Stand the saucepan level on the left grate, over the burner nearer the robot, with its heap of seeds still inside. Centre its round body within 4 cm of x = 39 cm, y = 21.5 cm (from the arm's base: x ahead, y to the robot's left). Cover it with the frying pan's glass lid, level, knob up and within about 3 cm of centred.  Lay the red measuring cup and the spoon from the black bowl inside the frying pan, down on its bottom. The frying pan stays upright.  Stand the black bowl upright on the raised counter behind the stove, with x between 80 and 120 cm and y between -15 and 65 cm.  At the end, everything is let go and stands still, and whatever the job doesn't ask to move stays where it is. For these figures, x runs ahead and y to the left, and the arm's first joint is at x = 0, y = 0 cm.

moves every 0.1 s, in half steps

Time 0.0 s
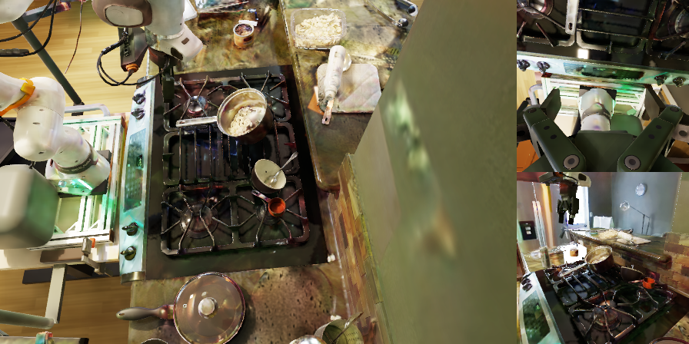C563 R435692408479598495523500403088e331623393

R505506504500496496460
R508514509499492494460
R521534525497480483460
R531550538497468474468
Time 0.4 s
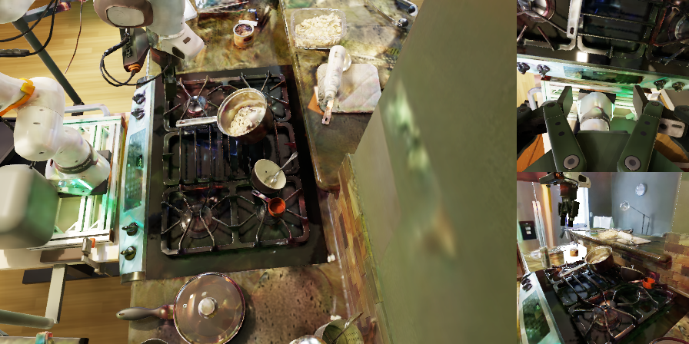C563 R437694410483598495526500403062e331623392

R541572550493454465477
R542582557491446457486
R544588560490440450495
R541590559489438449500
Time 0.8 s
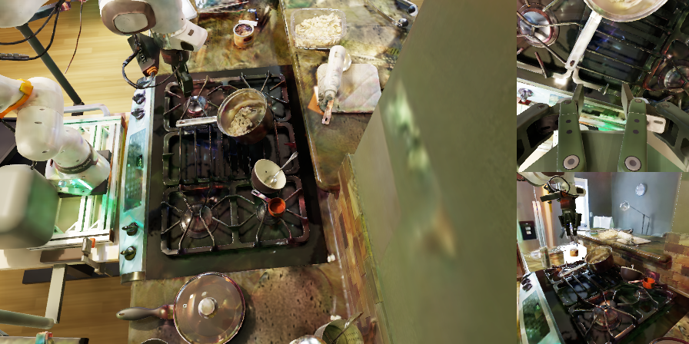C563 R446707420504599490548489413043e329623392

R541590559489438449500
R541588559492438449500
R542586557491438452500
R544586556492440454500
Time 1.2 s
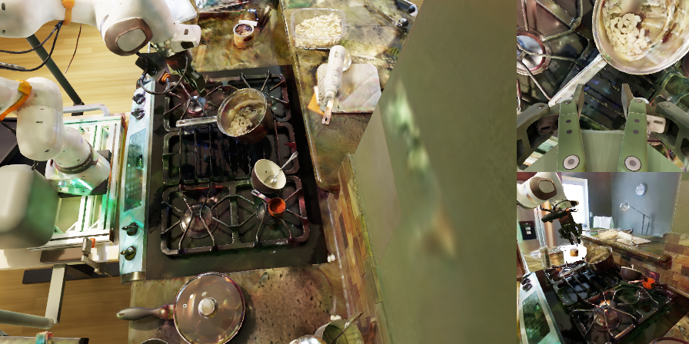C563 R453720430532594492566472430043e328624392

R543586547492452463500
R544588537495460471500
R549586520496476481500
R550582510498486489500
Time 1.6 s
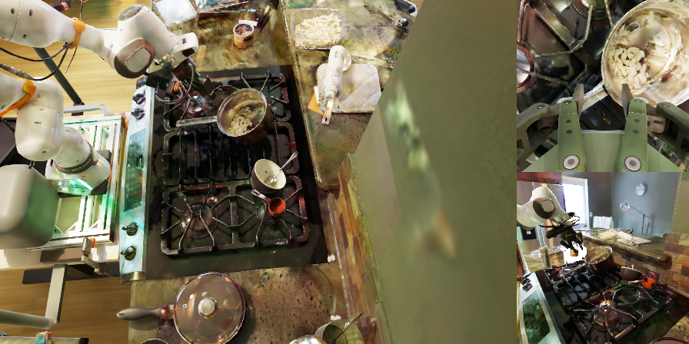C563 R459733435546589496573460445043e335622396

R542566506500494496500
R536550507
R528524509
R522506510
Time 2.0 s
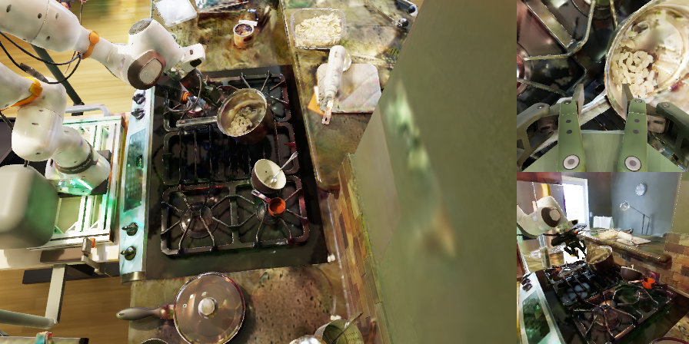C563 R462741435546589497574460446043e344622400

R517496509
R514492508
R513492506
R512494505
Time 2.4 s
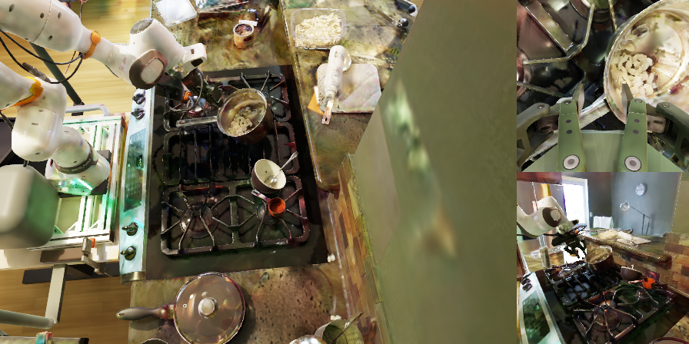C563 R463741436547588497574459446043e345622400

R511496503
R507498500
R505500501
hold
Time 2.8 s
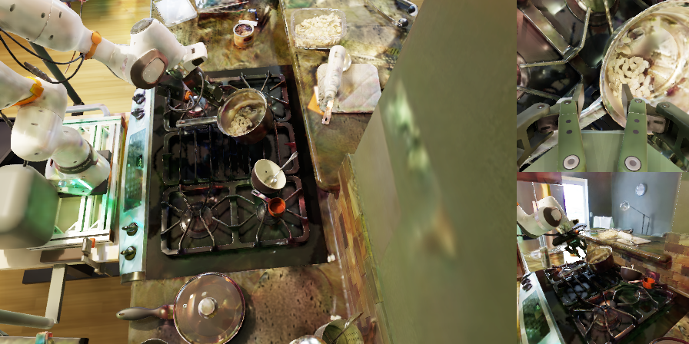C563 R464740436547588497573459446043e346622400

hold
hold
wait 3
R502508499
R508516498
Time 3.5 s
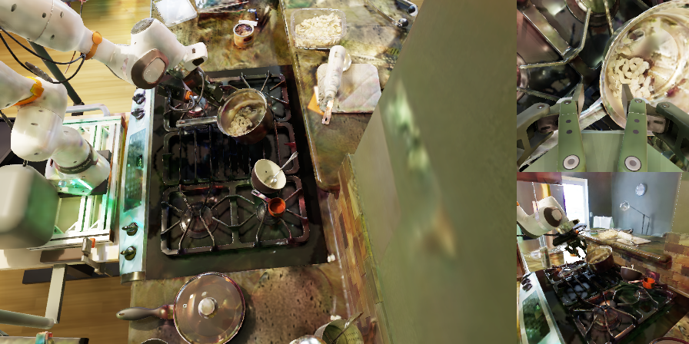C563 R464741436548588497573458446043e347622400

R518532499
R527546498
R532554500
R536558502
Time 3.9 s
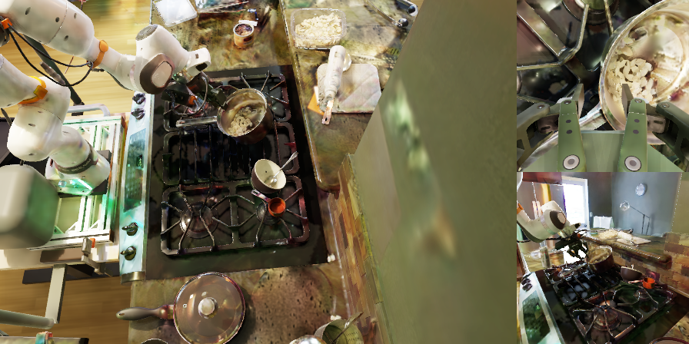C563 R467746435548588496573457447043e354622401

R531548505
R526538506
R518522508
R513510506
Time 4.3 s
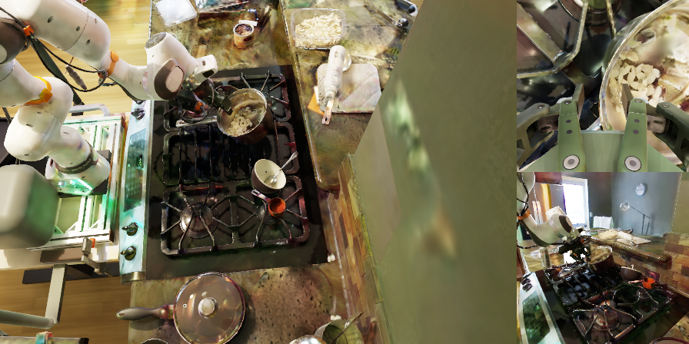C563 R470752435547588497574459446043e363623400

R507500505500500500460
R504498502499500498460
R502496499499500498460
R501498497499500498469
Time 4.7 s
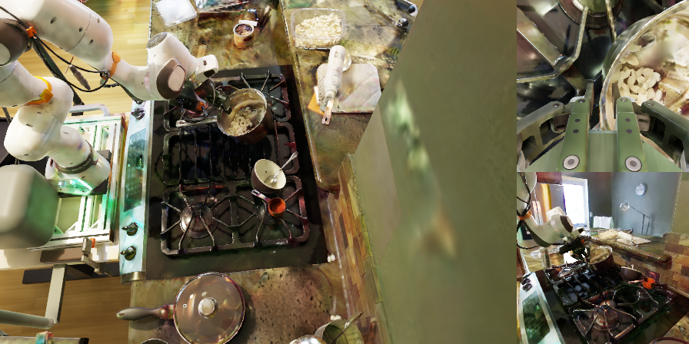C563 R471752436548588497574459446017e364624400

R501498497500500500478
R499498498500500500487
R497500499500500500489
R497500499500500500489
R497500499500500500489
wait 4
R497490499
R497480499
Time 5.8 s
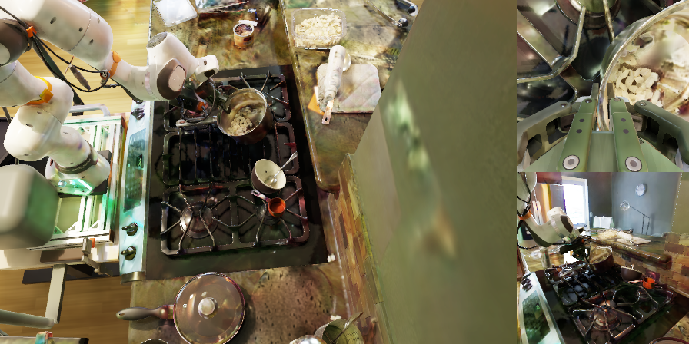C563 R471752436548588497573459446010e363624400

R496456500
R494432501
R480414509494498501490
R464404514492498502490
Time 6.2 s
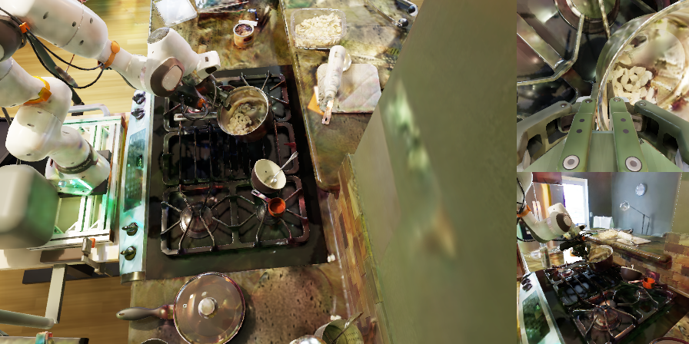C563 R471748437546589499574462444010e360623401

R435414531488496507490
R413428541488496511490
R396440548487496514490
R389450552488496516490
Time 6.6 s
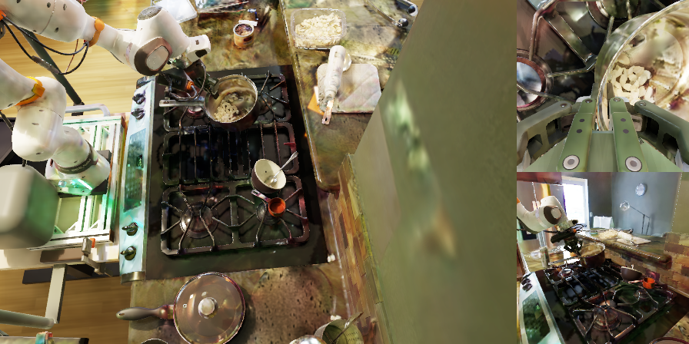C563 R459742445538592494577465446010e347622402

R388454553489496518490
R388456558489496518490
R389458559490496519490
R390458561492496518490
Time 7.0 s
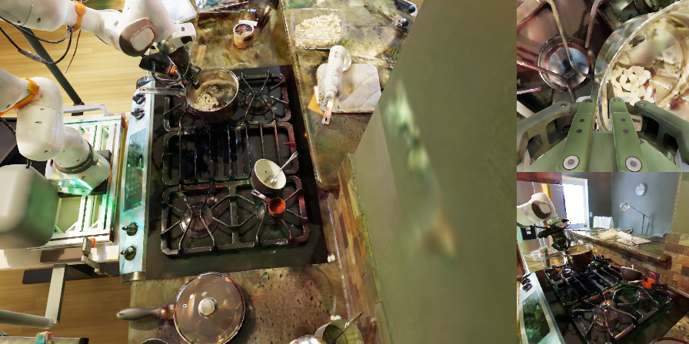C563 R442740454528595490580471448010e339622400

R395460563492496518490
R401462564492498518490
R417478557495498515490
R431492549497500511490
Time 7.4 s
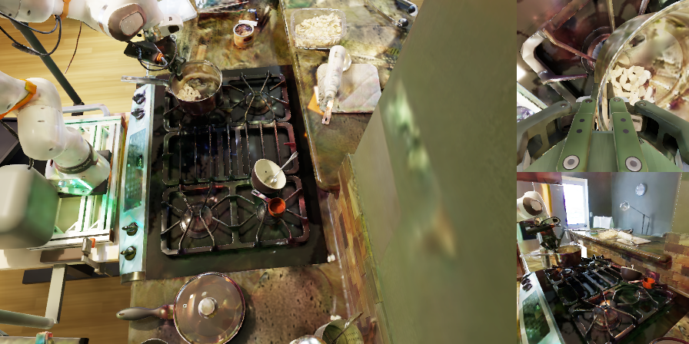C563 R428740462520597487584476451010e336622400

R453508534497502506490
R468522525
R479528516
R490528510
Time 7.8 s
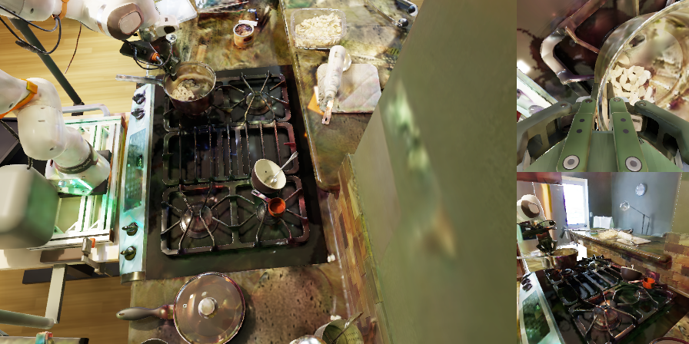C563 R422745465517597485584478450010e337622401

R499522510
R505514509
R509502508
R508498507
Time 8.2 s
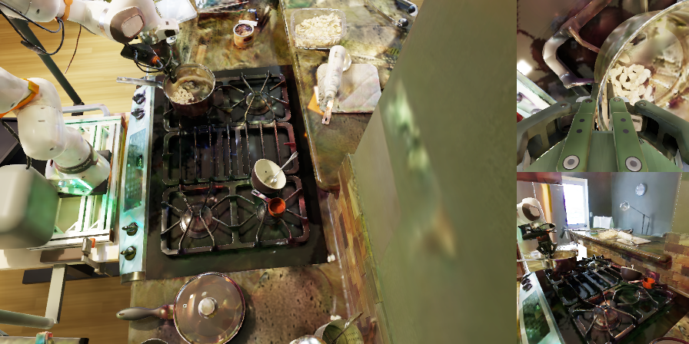C563 R421747465516598485584478449010e340622402

R507498505
R507498505
R507498505
R507498505
R506498503
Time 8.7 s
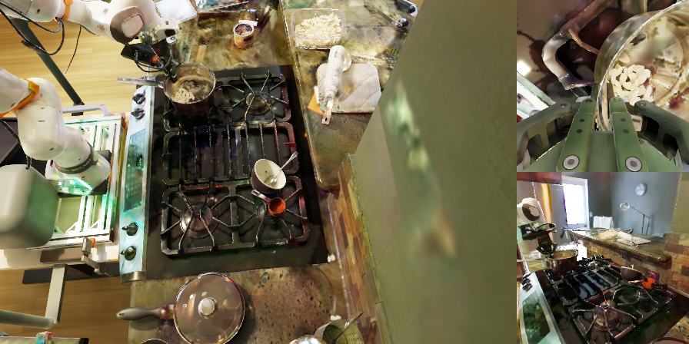C563 R422747466517597486584478450010e340622402

R504498502
R503498501
hold
hold
R501498502500500500529
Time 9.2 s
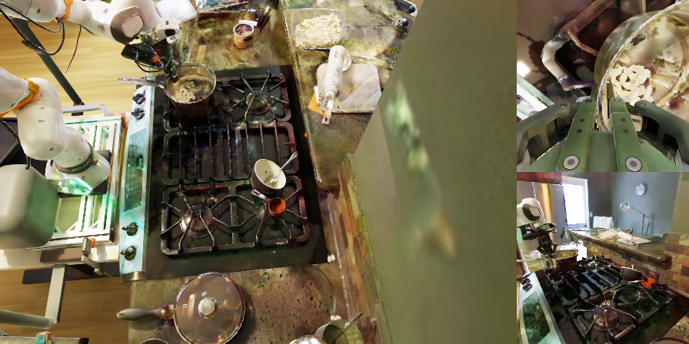C563 R422747466518597486584477450011e340622402

R501498502500500500529
R500498500500500500528
R495502499501500502520
R494504497499500503511
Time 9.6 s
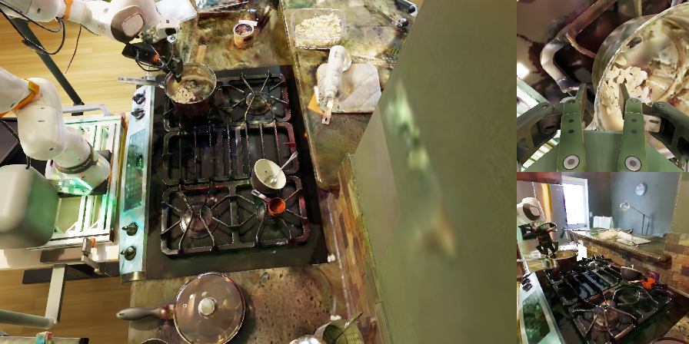C563 R423747466519597486584477450038e340622402

R494504497
R494504497
R494504497
R494504497
R494504497
R494504497
R495502499
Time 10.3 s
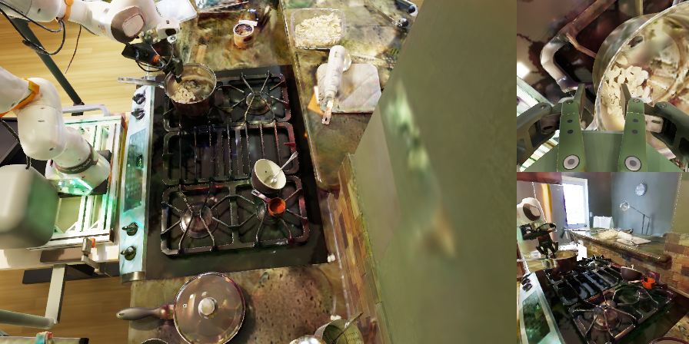C563 R423747466518597486584477450040e340622402

R495500499
R494486501
R490472503
R485432511
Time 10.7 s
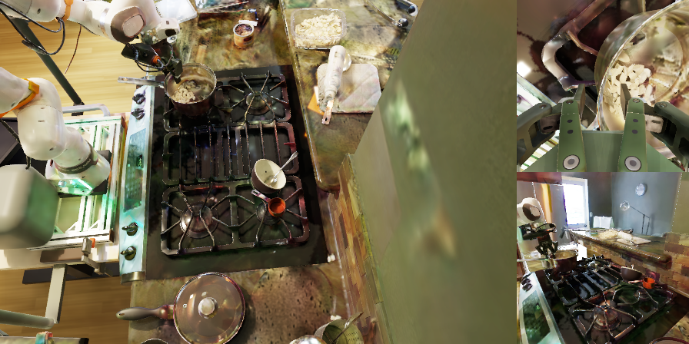C563 R422747466517597485583478449040e339622402

R481396515
R485378502
R489374485
R502404436504500500540
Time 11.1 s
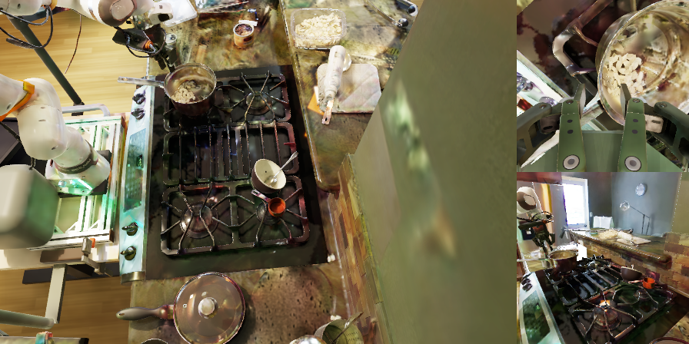C563 R420733466517597485583478449041e331623397

R512434396505502501540
R523464351506502503538
R524484322507504505530
R526492305507504505521
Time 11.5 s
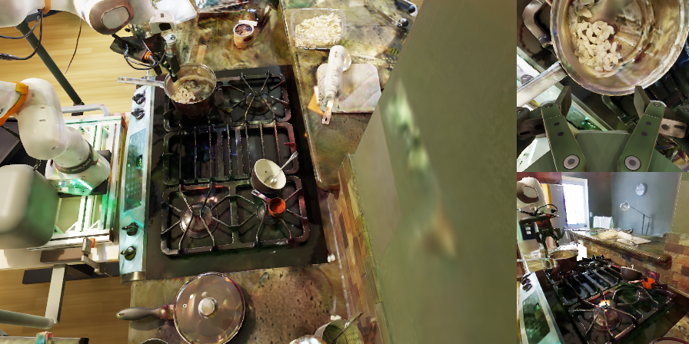C563 R424727447513598487582482446073e322626390

R527492298508504502513
R528492297507504500500
R529490294504502500500
R528492297504502500500
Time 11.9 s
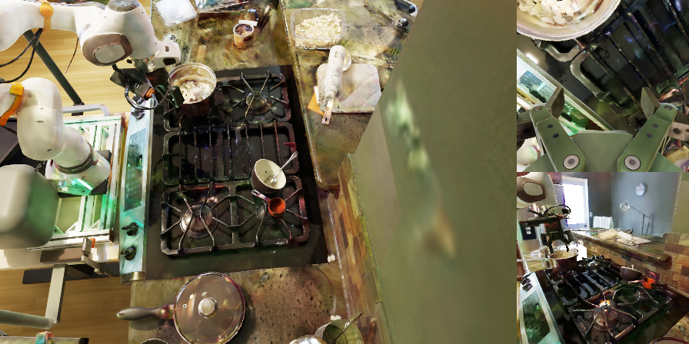C563 R429727417510599491580487442082e314629386

R529492298503502501500
R531492297504504502500
R534494298502504503500
R536492299502504503500
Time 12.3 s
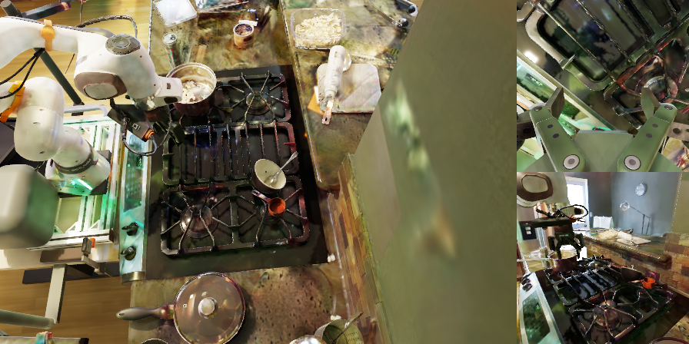C563 R432726388508600494578490438082e312630386

R544492297502504503500
R551492295500504504500
R555494291501504506500
R559498286500504507500
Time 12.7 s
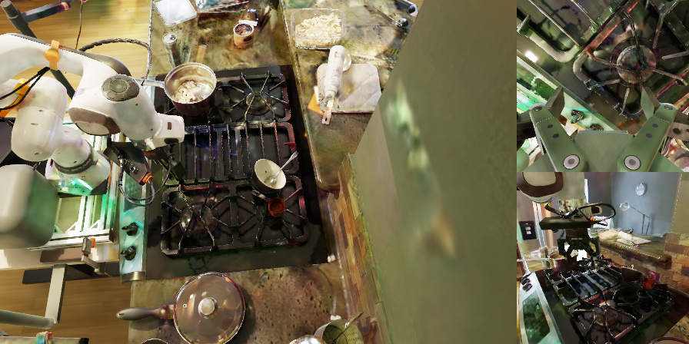C563 R436725361506600499576495435082e319627385

R561500282498502508500
R562502279498502508500
R563504281498504508500
R567510284500504507500
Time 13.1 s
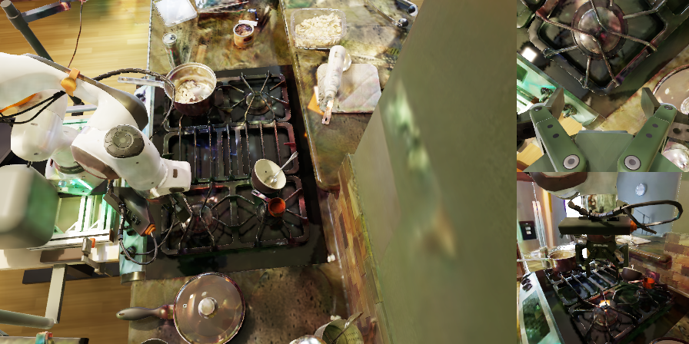C563 R441725331504600501574498433082e337623382

R572516285498504508500
R577526289495502507500
R582536294493500508500
R584550301493498508500
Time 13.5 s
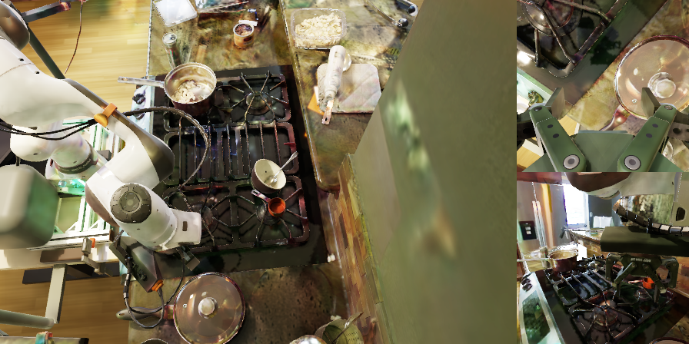C563 R450728305504600503572499430082e363625380

R584560306492496509500
R574576333493496511500
R564586359494494510500
R548594403498494508500
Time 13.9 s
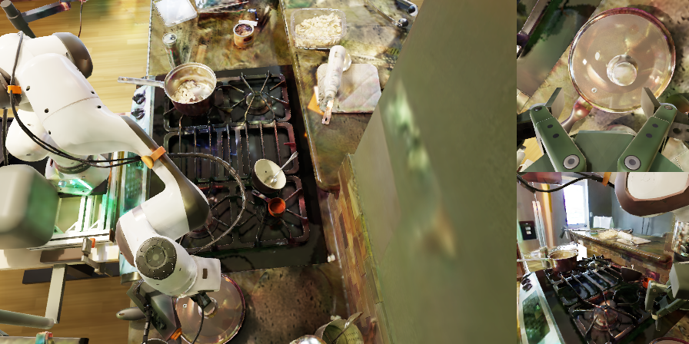C563 R459739284502600501572499430082e388636375

R534594434499494505500
R522572457
R517550469
R517522474495498496500
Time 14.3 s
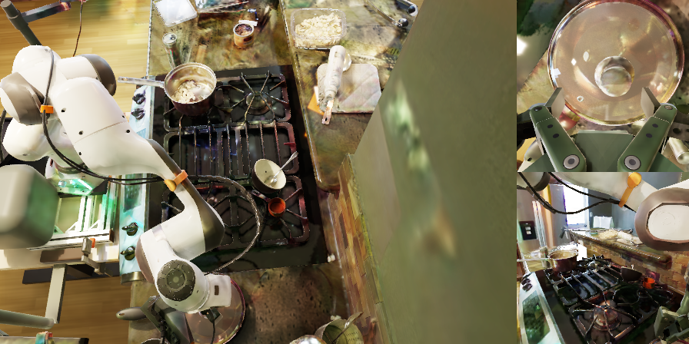C563 R460751280498600502572503431082e397644371

R517504477495498496500
R515496478495498496500
R513494479495498496500
R511496480495498496500
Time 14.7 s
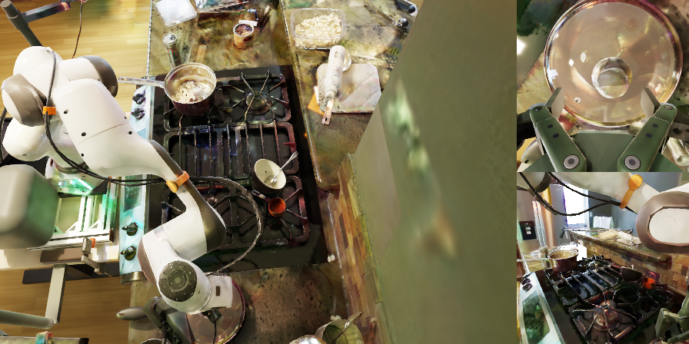C563 R461751279498600502572503431082e398644371

R510496481495498496500
R508498482
R506500487
R505502493
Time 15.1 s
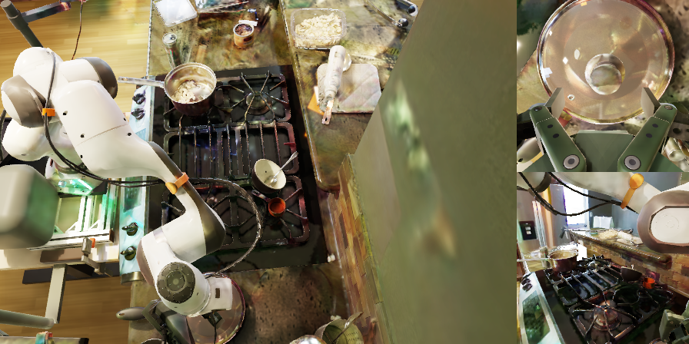C563 R462751277500600500573500431082e398644370

R503502498
hold
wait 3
R498510501
R500520500
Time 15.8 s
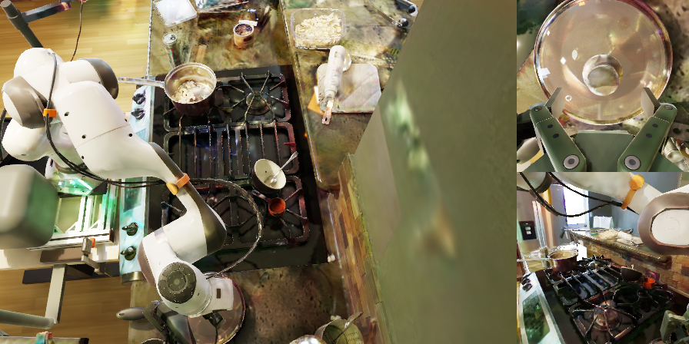C563 R463752277500600500573500432082e398645370

R500538500
R500552500
R498552501
R497546502
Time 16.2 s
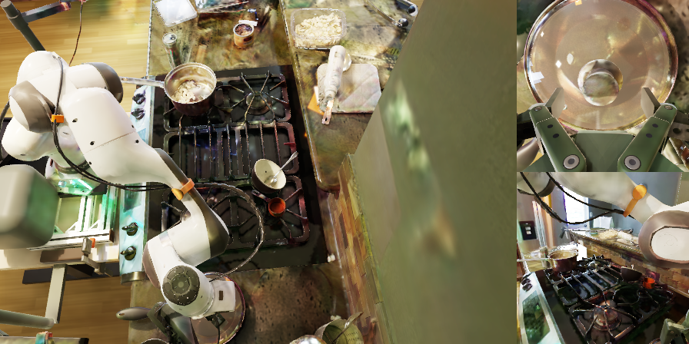C563 R463758276500600500573500432082e400647369

R497528502
R497512502
R495502503502500499460
R498498504502500499460
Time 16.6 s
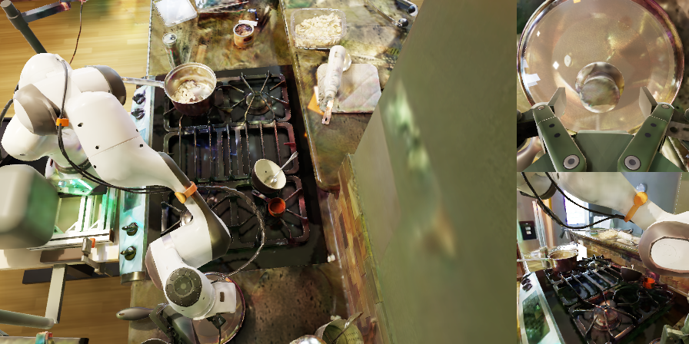C563 R463761276499600500573500432074e401649368

R498498504502500499460
R499498505502500499460
R499498505500500500460
R498498504500500500460
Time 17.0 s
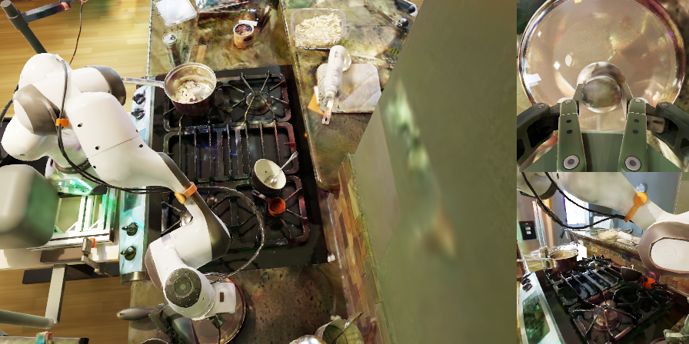C563 R463761276499600500573500432041e401649368

R498496504500500500460
R498498504500500500460
R498498504500500500460
R498498504500500500460
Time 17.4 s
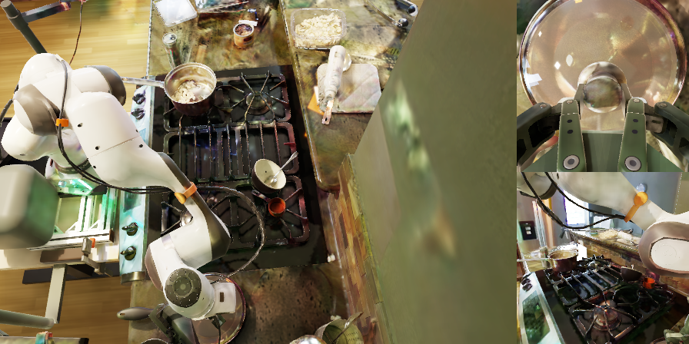C563 R463761276500600500573500432040e401649368

R498498504
R498498504
R498498504
R498498504
R498482504
R496468505
R496432505
R496396505
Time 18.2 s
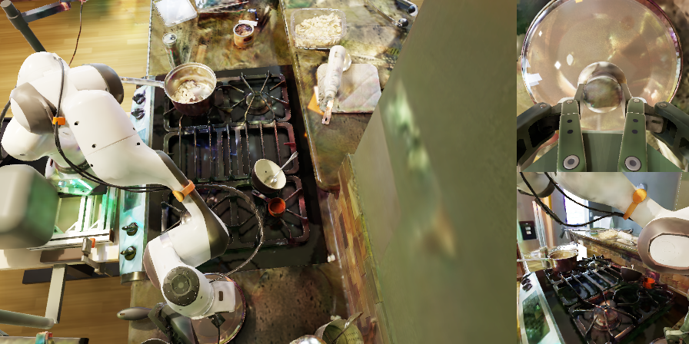C563 R463758276501600500574499432040e399647369

R491368521
R488354535
R481356571
R477366604500506504490
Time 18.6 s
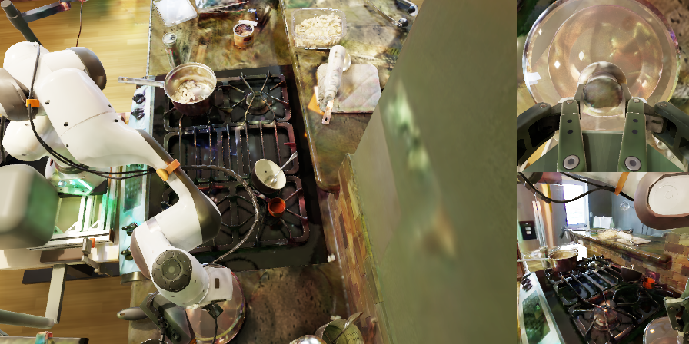C563 R463739281501600499575498434040e391639373

R469380643502506503490
R463390669502506503490
R456402684504506502490
R450410693504506502490
